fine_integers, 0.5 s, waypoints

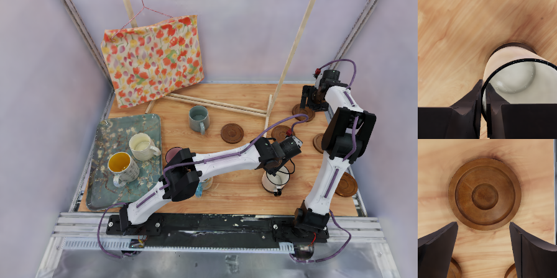R 523 -436 73, 54 -9 -84, -16 -99 0, 65. L 214 -210 92, 37 -39 -84, -76 -65 -3, 6. Camera -117 12 856, 51 2 -86, 2 -100 -2
52306,-43569,7256,29597,-2443,8864,6473,21362,-21010,9214,25711,-11944,7724,589

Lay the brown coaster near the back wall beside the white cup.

52318,-43572,7261,29586,-2447,8878,6468,21392,-21071,9130,25786,-11828,7655,2782
